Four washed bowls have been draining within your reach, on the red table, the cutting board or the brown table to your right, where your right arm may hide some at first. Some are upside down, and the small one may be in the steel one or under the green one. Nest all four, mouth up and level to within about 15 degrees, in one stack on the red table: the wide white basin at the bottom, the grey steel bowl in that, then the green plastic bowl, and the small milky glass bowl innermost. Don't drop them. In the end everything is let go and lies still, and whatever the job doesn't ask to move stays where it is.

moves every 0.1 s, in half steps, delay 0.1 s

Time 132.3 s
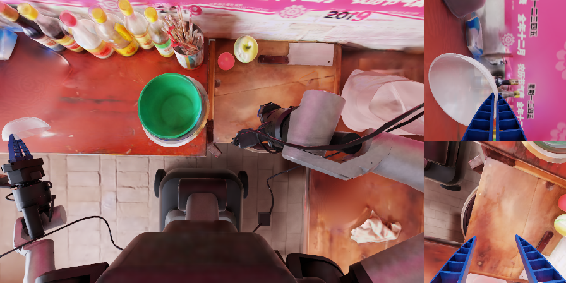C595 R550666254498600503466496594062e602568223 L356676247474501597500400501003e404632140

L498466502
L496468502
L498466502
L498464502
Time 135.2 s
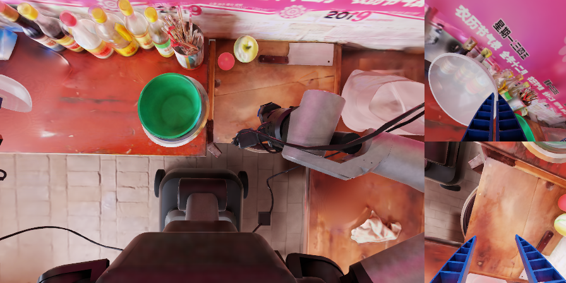C595 R550666254498600503466496594062e602568223 L393638273543526586576438481003e381595155

L626502524490568573498e473414584
L625516512492570573498e483414594
L621530503494572571498e494418601
L616540493495574569498e504426606
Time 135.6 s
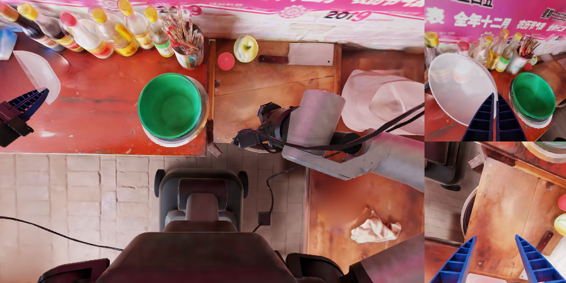C595 R550666254498600503466496594062e602568223 L419643274558559556578479440003e378578174

L605546488497574568498e517432609
L599548482501574564498e529440608
L591550479505576558498e537450607
L584550477506576554498e546458605
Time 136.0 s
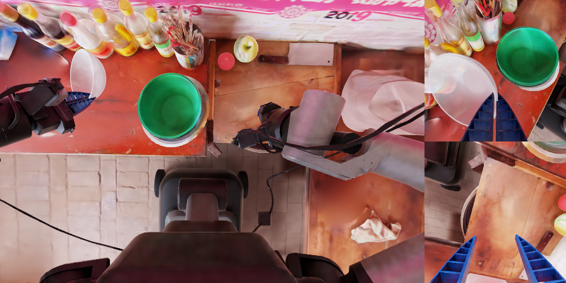C595 R550666254498600503466496594062e602568223 L437652270550582529543506410003e383567193

L579544480510572549498e552466598
L581540480511570541498e555478592
L577542478509568535498e559486586
L573538478510562529498e560492576
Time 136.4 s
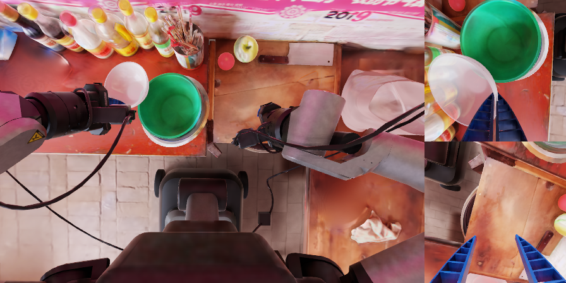C595 R550666254498600503466496594062e602568223 L454662265530595513482519403003e395562214

L569532479510556523498e555496564
L565526479509550517498e552500552
L557522482509542511498e545502543
L547518482507534508498e537504533
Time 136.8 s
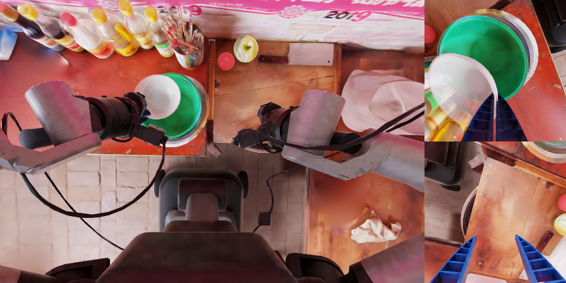C595 R550666254498600503466496594062e602568223 L465667261522597510451520415003e404561224

L535512489504524506498e526504524
L522506494504512502498e515502513
L508502499e504500504
hold
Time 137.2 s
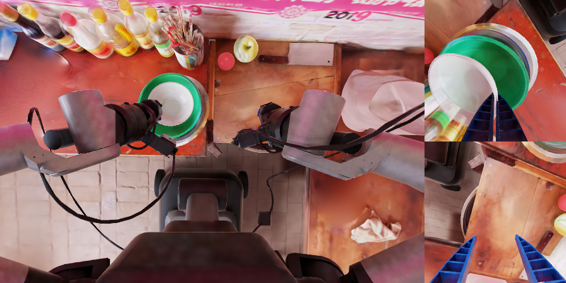C595 R550666254498600503466496594062e602568223 L470669259520597510441520422003e408562228

L502498506
L502498506
L502498506
L500498504
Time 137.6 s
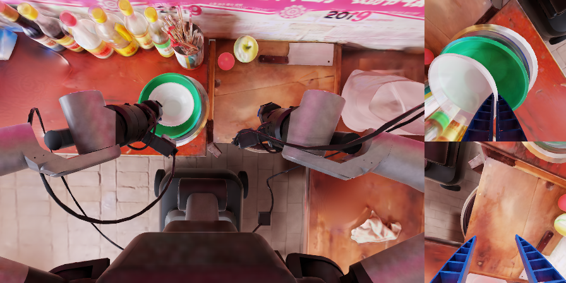C595 R550666254498600503466496594062e602568223 L470669259521597510441520422003e409562228

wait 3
L500512502
L500524502498498500498
L498532496496498502498
L498532496498496502498
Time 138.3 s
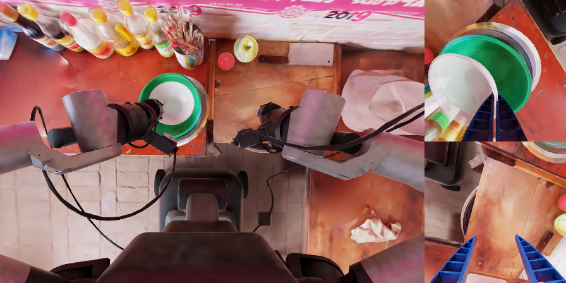C595 R550666254498600503466496594062e602568223 L470673260520597510442520421003e410563229

L500532496
L500524496
L500524496498498500498
L500528498
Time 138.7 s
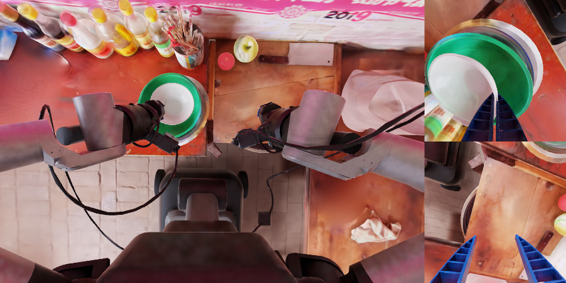C595 R550666254498600503466496594062e602568223 L470677260520597511444520420003e412565232

L500532494498498502498
L500532494498496502498
L500532496
L498522496
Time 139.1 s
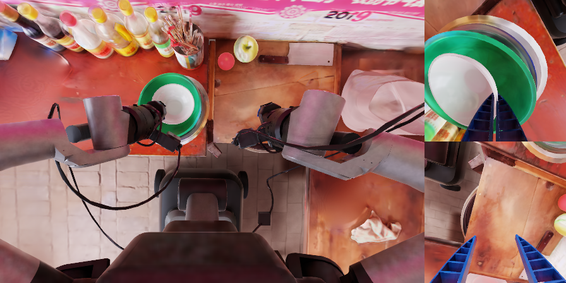C595 R550666254498600503466496594062e602568223 L470683260519598511445520419003e413568234

L500522496
L502528496
L500534494
L498534494
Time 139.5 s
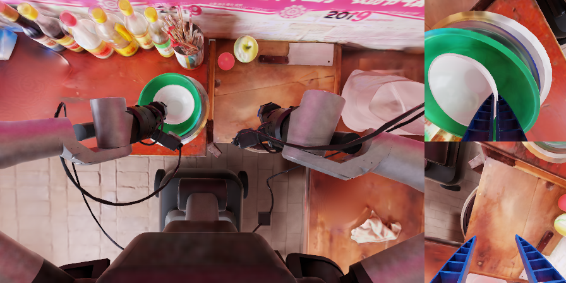C595 R550666254498600503466496594062e602568223 L470688260519598511445520419003e415571236

L498532496
L500520496498500500514
L502508498498500500510
L504502502498500500517e494512500
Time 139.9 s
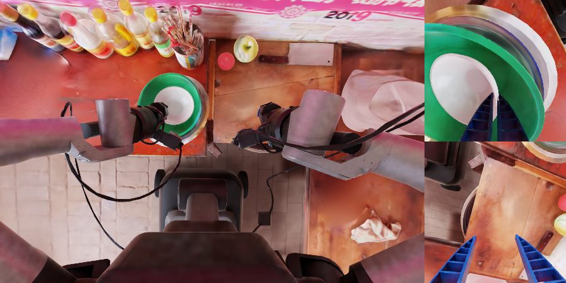C595 R550666254498600503466496594062e602568223 L470692260519598510445519419013e415574237

L506500502498500500511e492514501
L500490500500498500514
L496478498500500500508
L498484498
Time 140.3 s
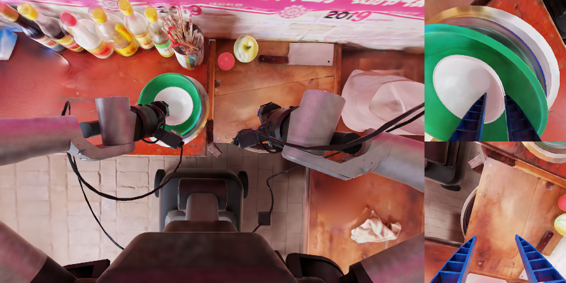C595 R550666254498600503466496594062e602568223 L470690261519598510446519418030e414575236

L500482500500500500506
L496478494498500502506
L496474496
L496474494
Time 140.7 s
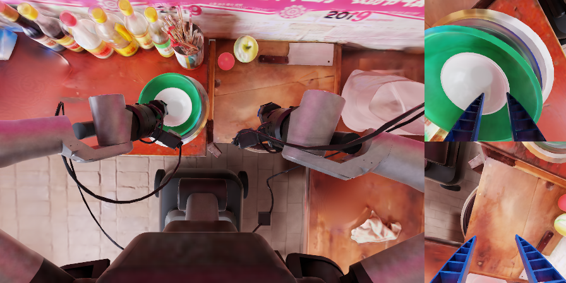C595 R550666254498600503466496594062e602568223 L470685261519598510446519418035e412571234

L494474494
L494472494
L494472494
L496482494
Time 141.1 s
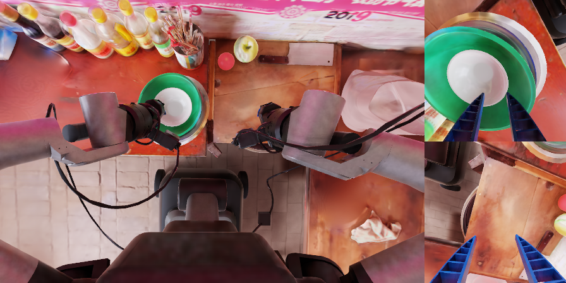C595 R550666254498600503466496594062e602568223 L469679260519598510446519418035e410568232

L496482494
L493478492
L494472494
L495472492
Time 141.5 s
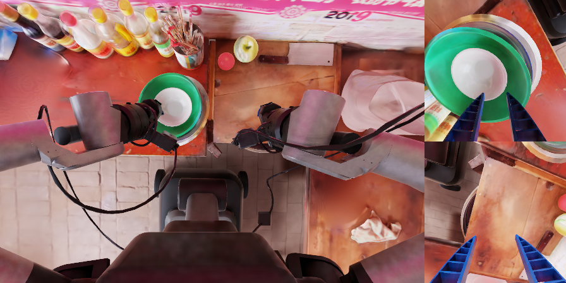C595 R550666254498600503466496594062e602568223 L468674260519598510446519418035e408566230

L498482494
L498494496
L498500496
L498500496
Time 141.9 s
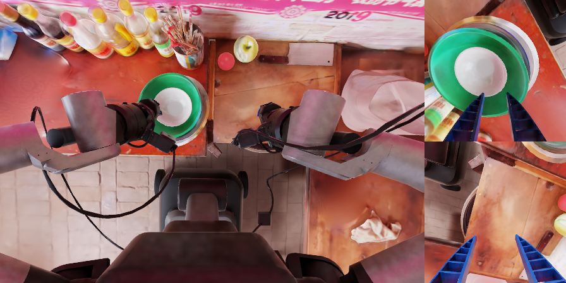C595 R550666254498600503466496594062e602568223 L468673260519598510446519418035e407564228

L498500496
L500500496
hold
hold
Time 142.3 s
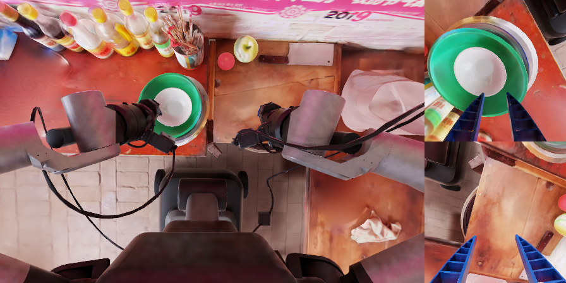C595 R550666254498600503466496594062e602568223 L467673259519598510445519418035e406564227

hold
L482500505500496502500e489500493
L434494525500482506500e468500476
L371488538497466510500e444502452
L318484532493452515500e428504431
L296482508489446513500e423508416
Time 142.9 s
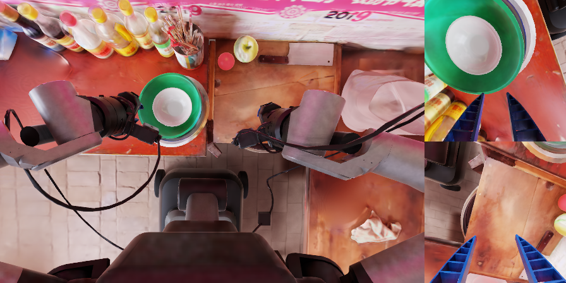C595 R550666254498600503466496594062e602568223 L444670265509599511462514408035e398565219

L302484477485446509500e429512407
L326486453482450503500e441514412
L367490446486460499500e458512425
L421496460492474499500e476508452
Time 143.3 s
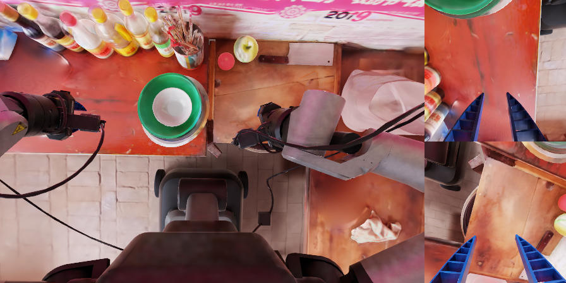C595 R550666254498600503466496594062e602568223 L409666257503600502495502400035e386566204

L469498482496490500500e491504483
L494500498
hold
hold
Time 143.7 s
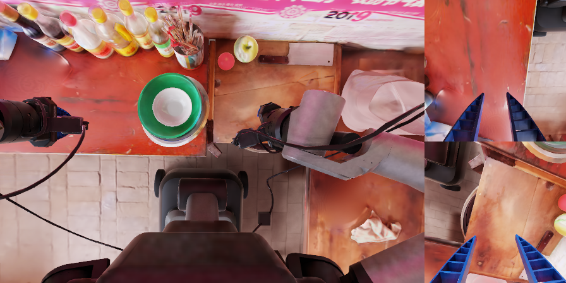C595 R550666254498600503466496594062e602568223 L405666255503600500499500400035e384567200

hold
hold
hold
hold
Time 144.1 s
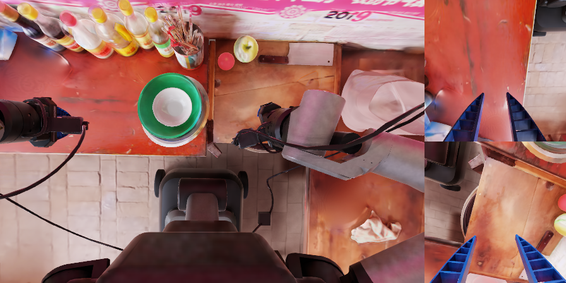C595 R550666254498600503466496594062e602568223 L405666255503600500499500400035e384567200

hold
hold
hold
hold
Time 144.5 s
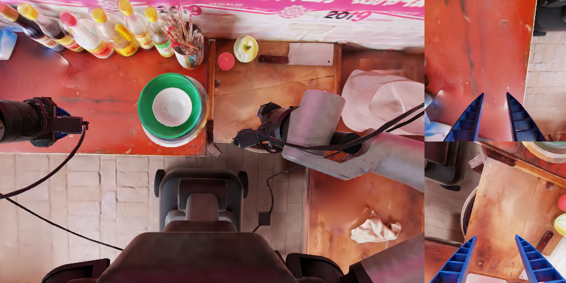C595 R550666254498600503466496594062e602568223 L405666255503600500499500400035e384567200

hold
hold
hold
hold
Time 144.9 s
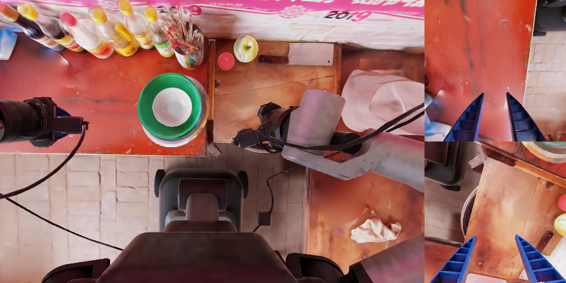C595 R550666254498600503466496594062e602568223 L405666255503600500499500400035e384567200

done
